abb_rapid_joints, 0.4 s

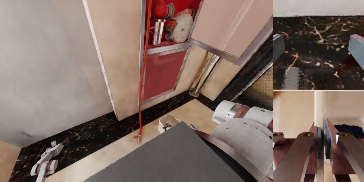R joints 71 -61 -87 -85 37 36 -11, 364 -513 189, 53 1 -85, 2 -100 0, 4. L joints -80 -87 102 -102 13 46 -18, 641 405 316, 73 2 -68, 0 -100 -2, 78. Torso joints 172. Base. Head -29 41. Camera 102 -27 1135, 66 -35 -66, -47 -88 0
T_ROB_R: MoveAbsJ [70.8,-60.8,-86.6,-84.8,37.4,36.5,-11.4], vmax, fine, tool0;
T_ROB_R: g_MoveTo 3.9;
T_ROB_L: MoveAbsJ [-80.3,-87.2,102.1,-101.7,13.4,46.1,-17.6], vmax, fine, tool0;
T_ROB_L: g_MoveTo 78.2;
Set_torso [172.0];
Set_base [0.0,0.0,0.0];
Set_head [-28.5,41.2];

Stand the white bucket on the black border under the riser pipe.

T_ROB_R: MoveAbsJ [68.4,-59.9,-84.1,-91.5,36.8,41.6,-7.9], vmax, fine, tool0;
T_ROB_R: g_MoveTo 0.0;
Set_base [-0.1,0.0,0.0];
